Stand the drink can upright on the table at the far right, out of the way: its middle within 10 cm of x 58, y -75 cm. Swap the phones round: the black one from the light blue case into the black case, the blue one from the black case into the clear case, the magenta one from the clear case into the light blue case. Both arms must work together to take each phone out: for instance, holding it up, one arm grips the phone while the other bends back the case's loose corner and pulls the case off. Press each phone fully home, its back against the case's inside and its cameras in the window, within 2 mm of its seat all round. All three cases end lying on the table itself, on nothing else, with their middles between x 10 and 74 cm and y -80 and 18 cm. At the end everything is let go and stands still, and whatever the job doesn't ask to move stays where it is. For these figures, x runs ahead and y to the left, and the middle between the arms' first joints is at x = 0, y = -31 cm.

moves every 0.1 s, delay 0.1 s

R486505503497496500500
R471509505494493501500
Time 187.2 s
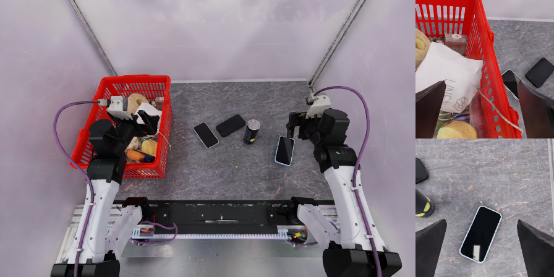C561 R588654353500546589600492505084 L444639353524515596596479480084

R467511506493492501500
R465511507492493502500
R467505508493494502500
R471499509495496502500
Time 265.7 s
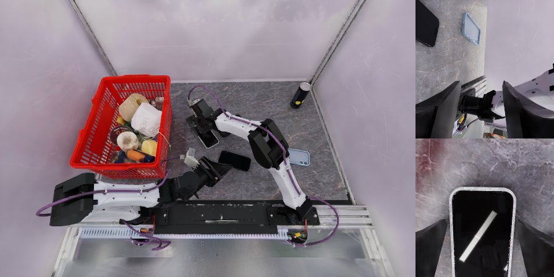C561 R490709382467580550585501553084 L518671314568524569529404505048

R499509502
R499507502
R499503503
R499503503
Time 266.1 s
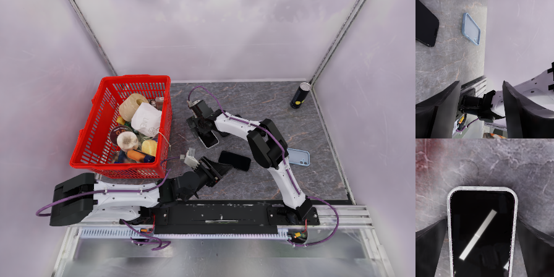C561 R490710381468581549585501553084 L518671314568524569529404505048

R499503503
R499503503
R499503502
R500503502
R501503501
R501503500
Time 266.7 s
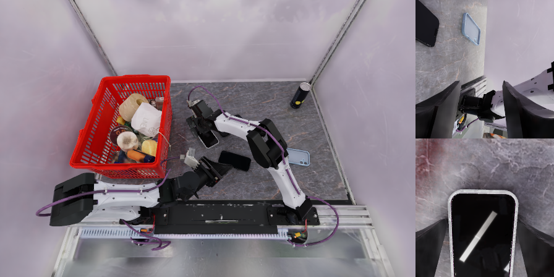C561 R489710382467580550585501553084 L518671314568524569529404505048

R502503499
R502503499
R502503499
R502503499
R502503499499501499460
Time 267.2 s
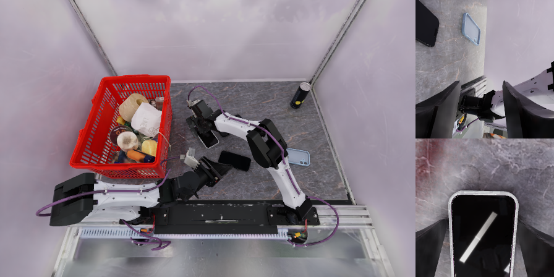C561 R489710382467580550585502553084 L518671314568524569529404505048

R502503499499501499460
R503503499499500499460
R502503499499500499460
R502503499499500499460
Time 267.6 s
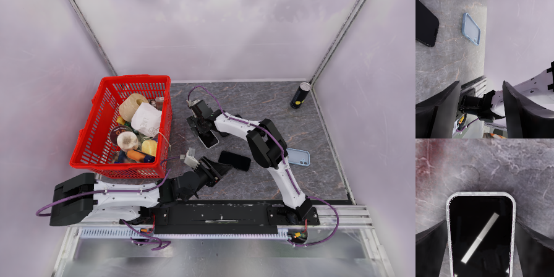C561 R489710382467580551585501553075 L518671314568524569529404505048

R502492498500500500490
R502480498502500502490
R507471497503498503490
R512462495504495505490
R524456491505489507490
R533449489506483509490
R525448497507486511490
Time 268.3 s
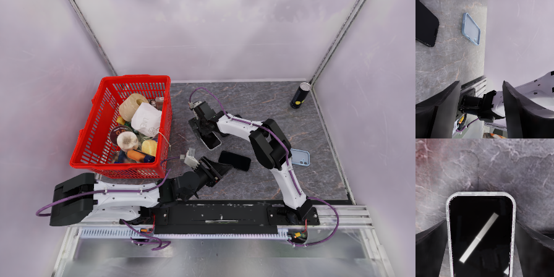C561 R493710379465581548582501557075 L518671314568524569529404505048

R523442502509483514490
R518439502512480516490
R516442501512481515490
R522438500513480516490
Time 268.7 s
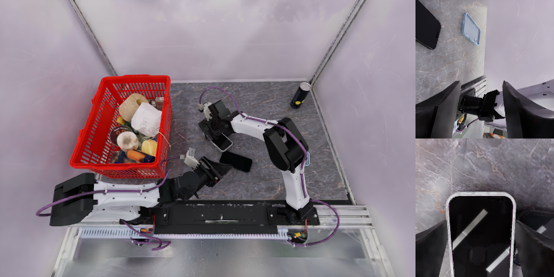C561 R503707374456580540573507568075 L518671314568524569529404505048

R523436499514478517490
R516442498513480515490
R513440491513477516490
R511439485513474517490
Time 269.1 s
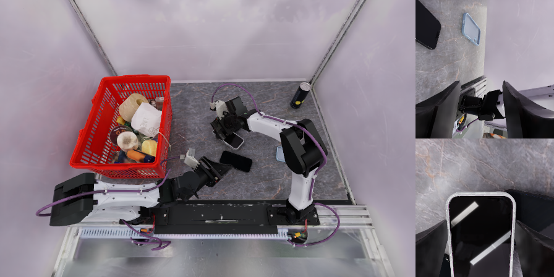C561 R514701374446576535564509577075 L518671314568524569529404505048

R508447483511478516490
R510448482510479515490 L507491509498504500491
R507450482510479515490 L515481517496509501491
R508452476509478514490 L522474523493514502493
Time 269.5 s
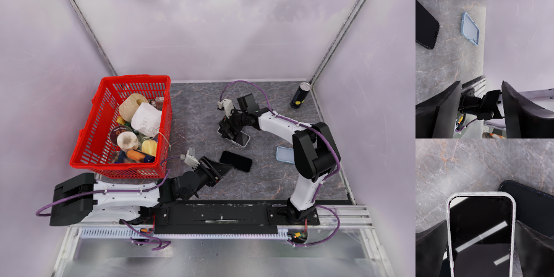C561 R519695371435571529550511586075 L519669315569523568528404505043

R506456479508482513490 L517487516494513504500
R509454475509480514490 L515499511492518508500
R511452470509477515490 L513505510490523510500
R510455470508479514490 L510503513491521510500
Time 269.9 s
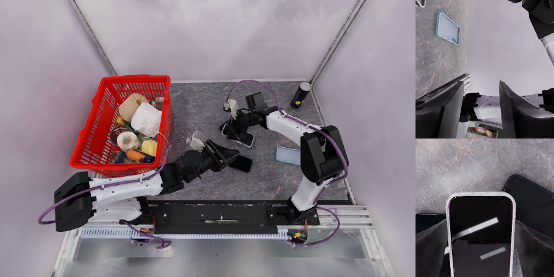C561 R524691366428566520537511592075 L524657323576523561524403507039

R512453464508476515490 L504497514490523508500
R511452458508474516490 L499500507489528508500
R507457462507477515490 L497507503490524507500
R507454459507477516490 L488510503489525507500
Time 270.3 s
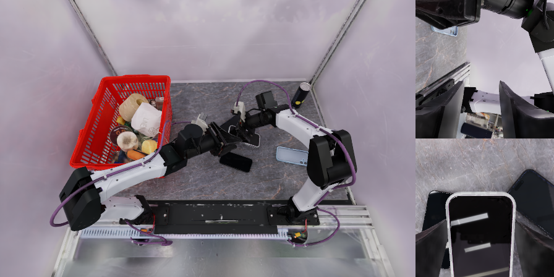C561 R530686360422562509520511597075 L526651333583530547529405509039

R506451455508475517490 L480514497488527507500
R503452461508479516490 L481512497489524506500
R503448460508479517490 L472512500489523504500
R502446458509479518490 L467516493488525504500
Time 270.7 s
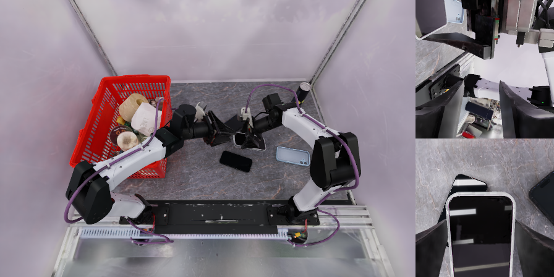C561 R534684350419558494501512599075 L521651339588536531534407511039

R501446460508481518490 L466516492488524503500
R498447459507483518490 L478515491491519502500
R494448461506485518490 L494513484492516501500
R492449464506487517490 L504511481494514501500
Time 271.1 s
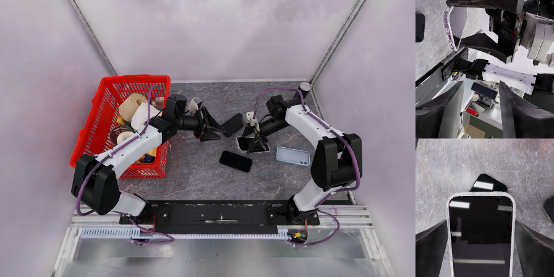C561 R536679341418554480482508598075 L513654342590540515539409513039

R491453473505491516490 L504508486495510500500
R486455479505495515490 L504507488496508500500
R482457483504498514490 L503506489496507500500
R481457486503500513490 L504507491496507501500
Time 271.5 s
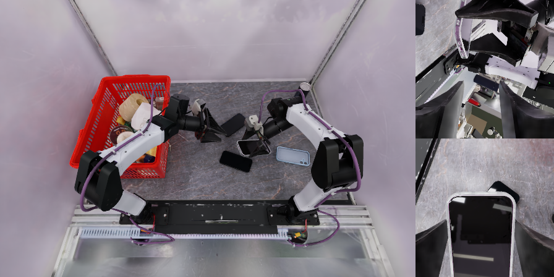C561 R536675336419552473472506596075 L514655340591541509540409512039

R480458487503501513490 L504507491496506501500
R481460489502502512490 L504507491496506500500
R482462491502502512490 L503507490496506500500
R482462491502502512490 L503507491496506500500
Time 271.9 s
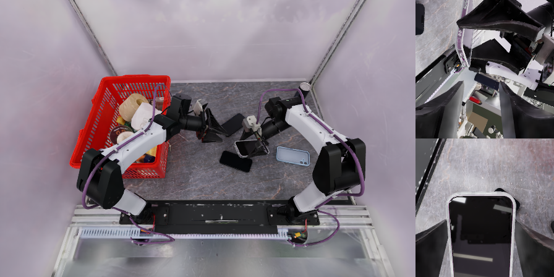C561 R533673334419551473471505596075 L515656340591541508540409512039

R483463491502502512490 L503507492496505500500
R486464492502502513490 L502505492496505500500
R488465493502501513490 L501504492497505500500
R490467493502501513490 L501503493497505500500
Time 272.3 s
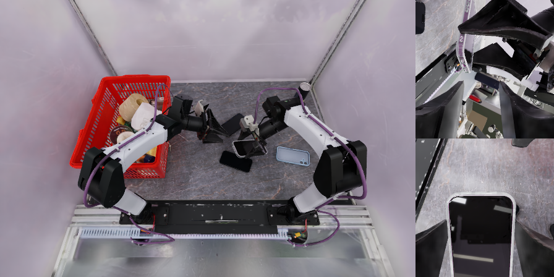C561 R531671333419551473471505596075 L516656340591542506541410512039

R490468492502501512490 L500504492497505500500
R490468492502501512490 L500505492496505500500
R490468492502501512490 L499505492496504500500
R491470493502501512490 L500503494497503500500
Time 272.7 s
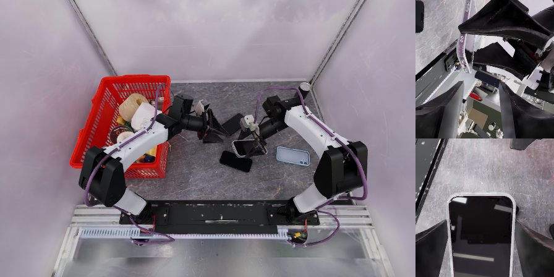C561 R531670333418551474472504596075 L516657339591542504541410512039

R491475494501500510490 L500501496
R493484497499500508490 L500501498
R495492499498500505490
R497497499498500503490
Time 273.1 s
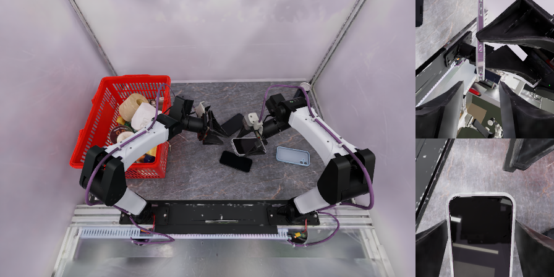C561 R529664332414545476472499596075 L516657338591541501541410513039

hold
hold
hold
R501502500
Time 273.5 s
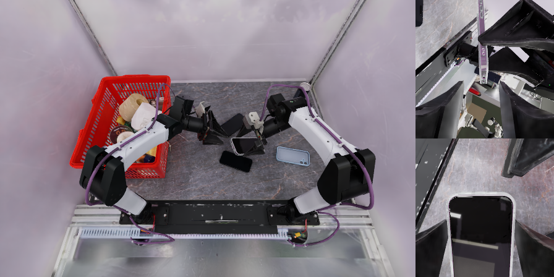C561 R528663332413542475472499596075 L516657338591541501541410513039

R501502500
R501502500
R500502501
R500502501
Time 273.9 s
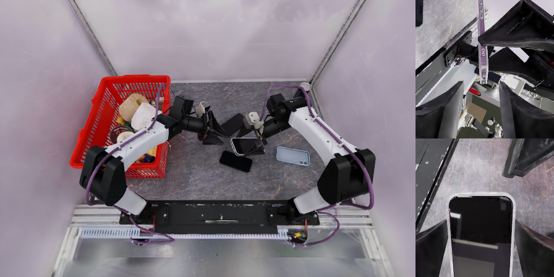C561 R528663332413542475472499596075 L516657338591541501541410513039

R500502501
R500502501
R500502501 L507502498499501501500
R500502501 L514504495497503501500
R500502501 L520506495497504501500
R500502501 L522505498497504501500
L515499501
L514498503500502500500
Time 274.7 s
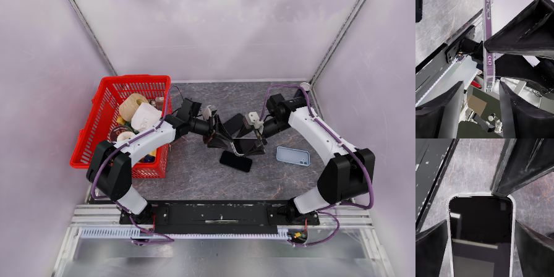C561 R528663332413542475472500596075 L521661335590544494544411515039

L513497503
L514498503500502500500
L510499502
L509498503500500500489
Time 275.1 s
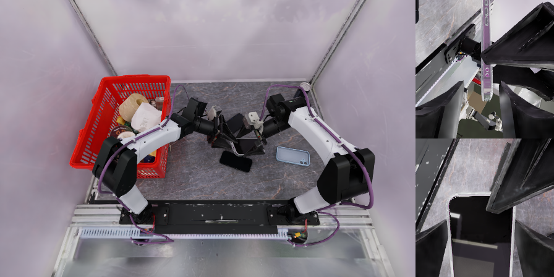C561 R528663332413542475472500596075 L525663335589544491545412514039

L508497502500500500489
L510497501500501500493
L511498502
L510499502
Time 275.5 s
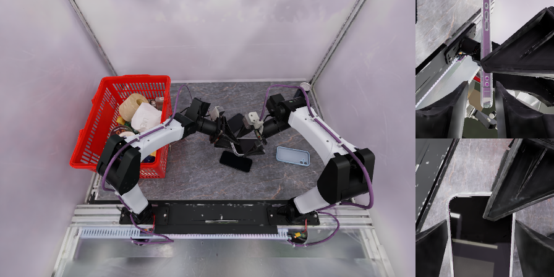C561 R528663332413542475472500596075 L527664335589544489545412514029

L506498503
L505495504
L503494505
L503494505
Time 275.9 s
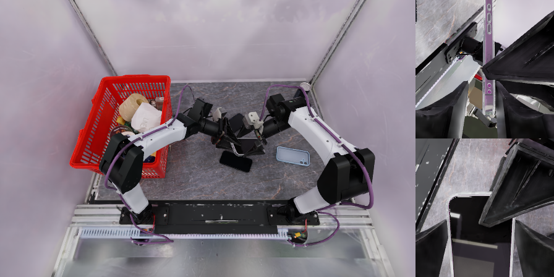C561 R528663332413542475472500596075 L528665334589545488546412514029

L503494505
L503494505
L503495504
L502497503
L501499502
hold
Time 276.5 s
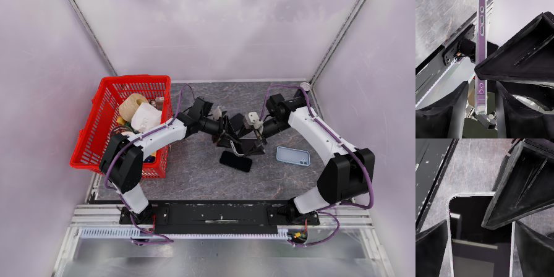C561 R528663332413543475472500596075 L529663335589544489545412514029

hold
hold
hold
L500500499499501500472
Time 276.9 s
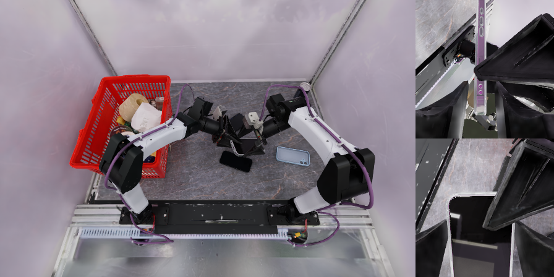C561 R529663332413543475472500596075 L529663336589544490545412514029

L500500499499501500472
L500500499499501500483
L500499499499501499490
L500499499499501499490
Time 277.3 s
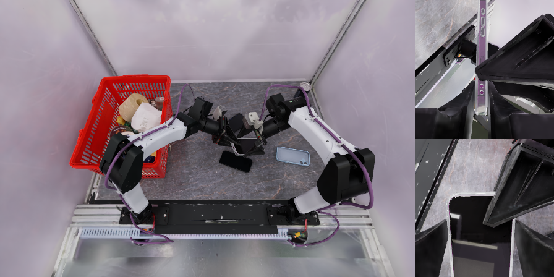C561 R529663332413543475472500596075 L529664336589545490546412514011

L500499499499501499490
R498504499502502501506
R496506499503505502500
R496507499504506502500
R495506500508508503500 L500495499
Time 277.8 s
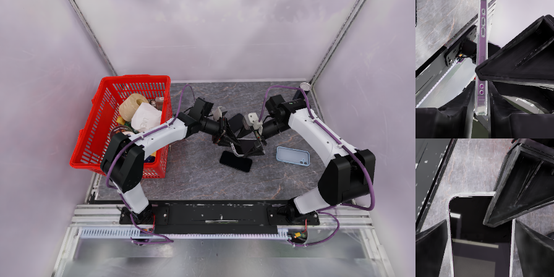C561 R528665331413543477475501597075 L529665335588545489547413514011

R494506501512509504500 L501492501
R494506503513509504500 L501492501
R494506505516509504490 L502491502
R493506508518510504490 L501491504
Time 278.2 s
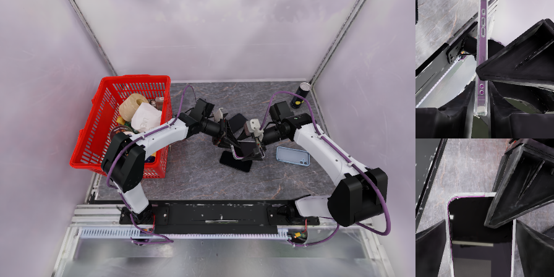C561 R528666330410541487483493598078 L529666334588546486548413513011

R494505509521509505490 L501491504
R496502510522509504490 L501492504501498498490
R497501510516507503490 L501492504
R497500509511504502490 L501493503502499498490
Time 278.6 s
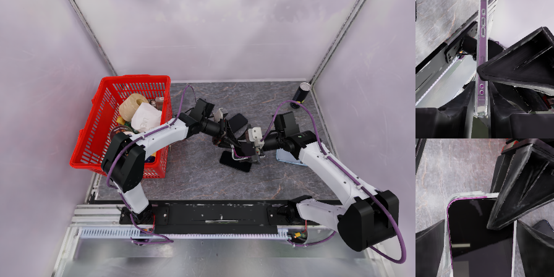C561 R527667330408539501492477597079 L529665334588545487547413515011

R497500508507502501490 L500495503503500499490
R497501507506502501490 L500495502
R497501507506501501490 L500496502
R497501506506501501490 L500496501
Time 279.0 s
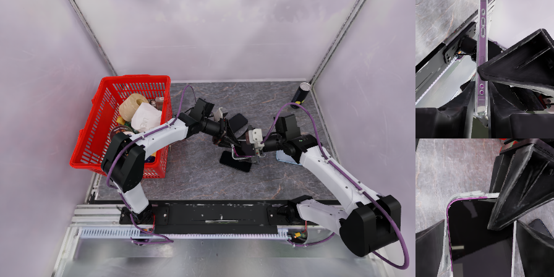C561 R527667331408538504494474596079 L529665334588545487546413515011

R498501506505501500490 L501496501
R498501505505501500490 L501496500
R499501504504501500490 L501496500
R499501504504501500490 L501496499
